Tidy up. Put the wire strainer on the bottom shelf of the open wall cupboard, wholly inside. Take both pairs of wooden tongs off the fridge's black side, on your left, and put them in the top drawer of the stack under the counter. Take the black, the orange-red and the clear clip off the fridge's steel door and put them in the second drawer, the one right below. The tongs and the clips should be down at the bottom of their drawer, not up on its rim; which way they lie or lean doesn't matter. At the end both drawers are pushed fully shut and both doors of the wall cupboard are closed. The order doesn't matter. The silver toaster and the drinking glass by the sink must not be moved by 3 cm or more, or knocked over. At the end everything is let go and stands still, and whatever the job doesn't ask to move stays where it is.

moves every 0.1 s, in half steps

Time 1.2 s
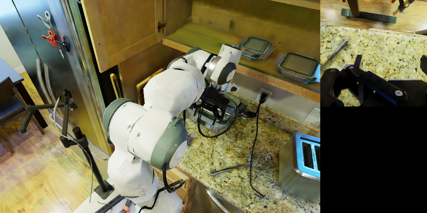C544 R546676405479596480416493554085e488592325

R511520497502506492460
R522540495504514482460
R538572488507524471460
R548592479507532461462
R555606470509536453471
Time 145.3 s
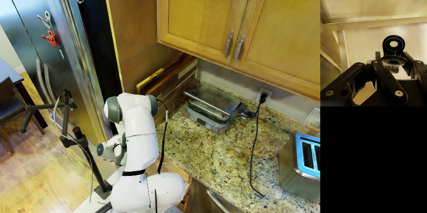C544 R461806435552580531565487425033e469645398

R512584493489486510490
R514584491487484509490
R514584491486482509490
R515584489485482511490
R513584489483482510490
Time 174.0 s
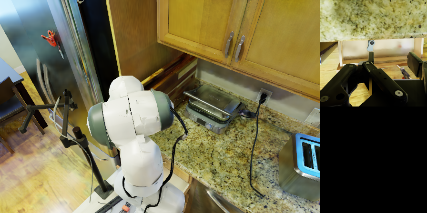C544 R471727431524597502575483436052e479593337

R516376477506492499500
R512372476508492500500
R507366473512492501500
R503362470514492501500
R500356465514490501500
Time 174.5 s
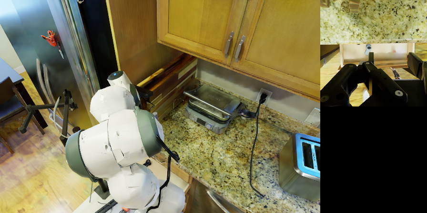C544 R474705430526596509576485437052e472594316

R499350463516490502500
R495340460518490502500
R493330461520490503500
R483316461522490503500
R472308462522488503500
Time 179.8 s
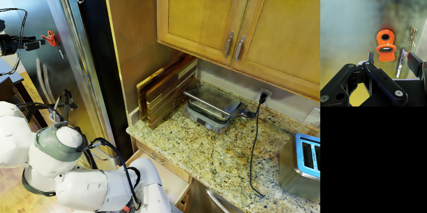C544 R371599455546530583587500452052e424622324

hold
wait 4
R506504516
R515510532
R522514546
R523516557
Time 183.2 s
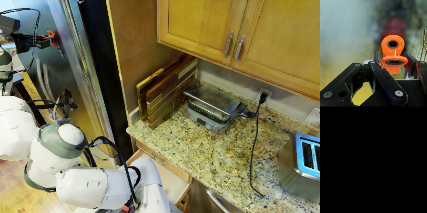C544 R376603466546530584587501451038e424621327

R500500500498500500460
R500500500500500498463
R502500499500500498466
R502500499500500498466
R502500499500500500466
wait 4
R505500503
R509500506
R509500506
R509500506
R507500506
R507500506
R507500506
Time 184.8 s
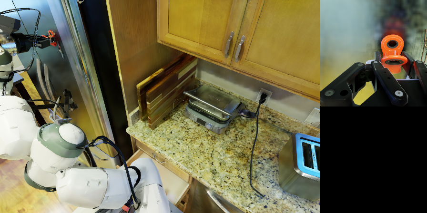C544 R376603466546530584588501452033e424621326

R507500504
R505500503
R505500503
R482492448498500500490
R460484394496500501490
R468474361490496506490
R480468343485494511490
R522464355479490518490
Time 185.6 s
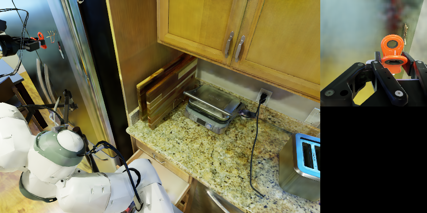C544 R372598450543532584589502454033e428618317

R561464375472488522490
R587476393466488523490
R595490404462486522490
R601512413460488519490
R604524418461490517490
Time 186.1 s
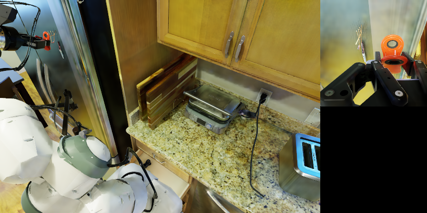C544 R390590433533551580590509457033e447605303

R617546432459494515490
R628562440460498513490
R639580453461504509490
R645590461463506508490
R651594464464508506490
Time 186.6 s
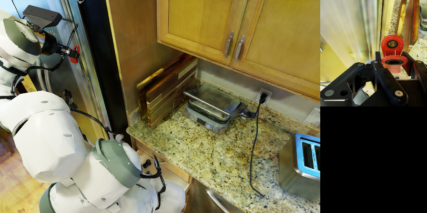C544 R417604429530571564589504454033e464600297

R655592463466510504490
R656588459468510505490
R654586459468510505490e534512451
R648588457468510507490e531510458
R641590460467510509490
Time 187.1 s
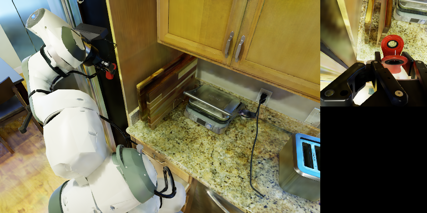C544 R448624429536583543584492446033e470599293

R629602461467508510490
R616612464467508510490
R587628465466506512490
R563640470466504514490
R528652478470502515490
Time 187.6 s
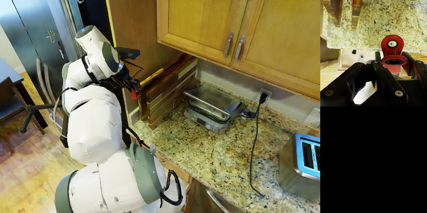C544 R471652425536591519579480442033e473597296

R505658487471500518490
R477660492475500519490e514482555
R460660495477500519490
R443656497479500518490
R433654496481502518490
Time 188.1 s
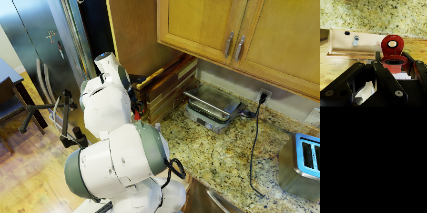C544 R470686423531595501581474448033e476594309

R432646500484504515490
R436640503487506513490
R443632507491506512490
R454626512496506509490
R465618516501506504490
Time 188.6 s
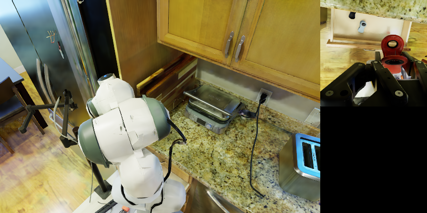C544 R460717421526596491583473451033e478593329

R473614518504506501490
R478606522506506499490
R482600524509508498490
R486594525511508497490
R487588528513508497490
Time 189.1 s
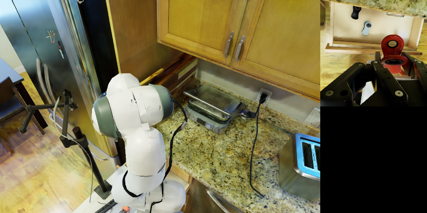C544 R458740421529595492582471450033e480596349

R489582528513508497490
R493576529515508497490
R496570532515508495490
R495566536518508494490
R495562540518508494490
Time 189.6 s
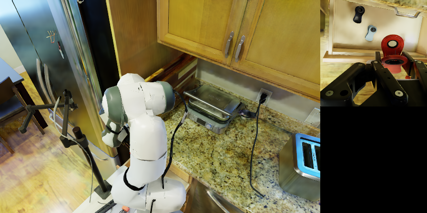C544 R457758420532595497581471448033e482604365

R496560542518508492490
R498558543518508492490
R499558545520508493490
R499558547520508493490
R499560547520508493490
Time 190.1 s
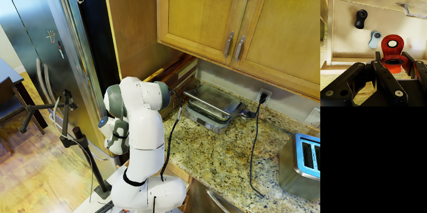C544 R458773420537593504579471446033e479613377

R499560549520508493490
R499560549520508493490
R498560551520508494490
R498560551520506494490
R498560551520506494490
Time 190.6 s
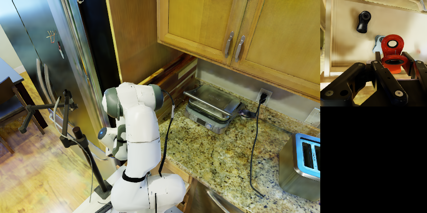C544 R458788421541591509577471443033e473624387

R498560551519508496490
R498560551519508498490
R496558550516508500490
R496558550516508502490
R496556550514508503490
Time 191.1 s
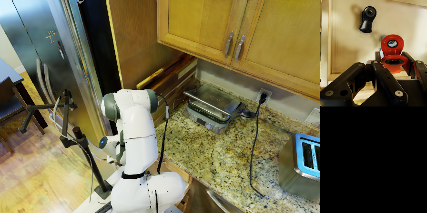C544 R458802420543590513576472441033e469636393

R495556548513508507490
R495556548510508509490
R495554546507508512490
R495554546507508512490
R494552544506508516490
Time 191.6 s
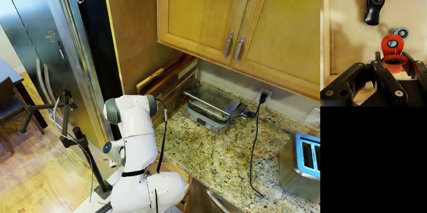C544 R458815419538592511576476440033e468647398

R494552542504508517490
R494552542502510519490
R496552542499510520490
R497546545501510521490
R499542545501508521490
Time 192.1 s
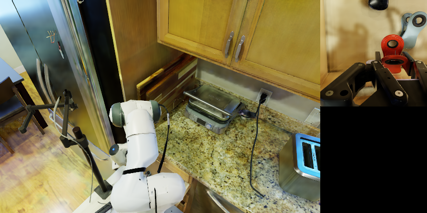C544 R457827416527596505577481439033e471657402

R500522549503508513490
R500506551506506508490
R497492555507504504490
R497484555510502502490
R497480555510502502514
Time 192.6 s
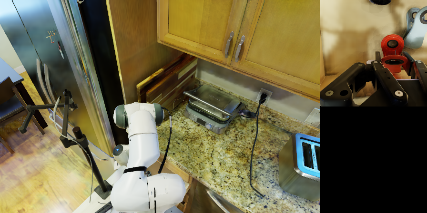C544 R457832416523597503576484438033e474662403

R498480553510502502512
R501482548508502502512
R505482532506502499506
R506486516
R505490503
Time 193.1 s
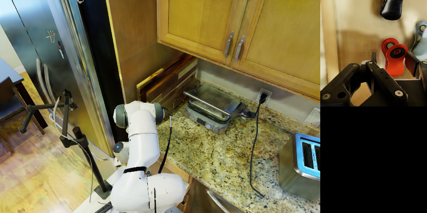C544 R456830423523597507576487437045e474661403

R505494497
R504496493
R502498492
R501498494
R501498496
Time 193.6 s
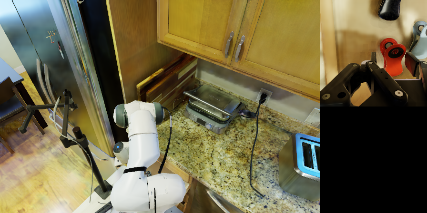C544 R457829422523597507576487436045e474661403

hold
hold
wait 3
R496480501
R489458502
R479432501500500498460
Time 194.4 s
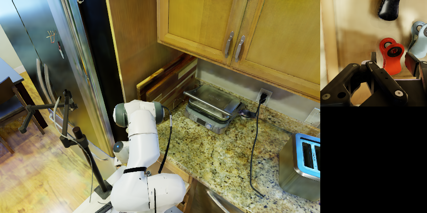C544 R456827423523597507576487436044e474658402

R470414497500502498460
R461404491501504496460
R457402483502502492467
R453404474503502488476
R448408469503502486486
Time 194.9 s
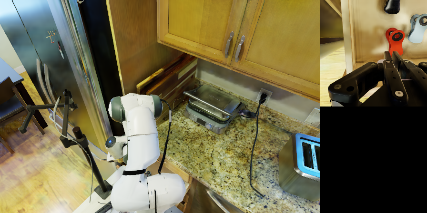C544 R447812422522597509575489434002e472645398

R443428455501502486495
R441446445501502488500
R441474437500502490500
R445496431500504492500
R455522446499504494500
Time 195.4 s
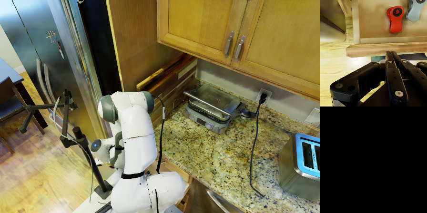C544 R434804411525596511575488435000e464638393

R464540461501504494500
R475564484501504496500
R483582502
R488588516503502497500
R491588522
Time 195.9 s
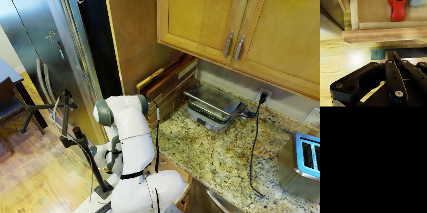C544 R431812407527596511574487434000e459644394

R502568533509500498500
R512548544513498499500
R525532557517498498500
R534522566517496498500
R542518574519496496500
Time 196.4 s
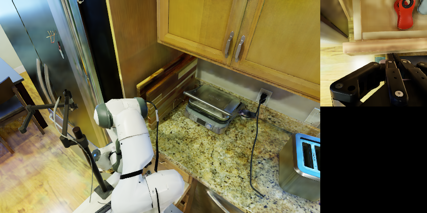C544 R435817413527595518575492434000e458649396

R555516589520496493500
R565516598521496491500
R570514601521498489500
R575514598522498485500
R576516596523500483500
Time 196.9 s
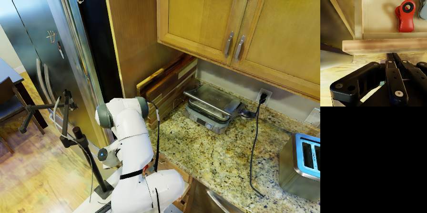C544 R445817426530591529576496436000e459650396

R575516592521502480500
R574518588522502478500
R571518581520502478500
R568520576520500478500
R560520568518500478500
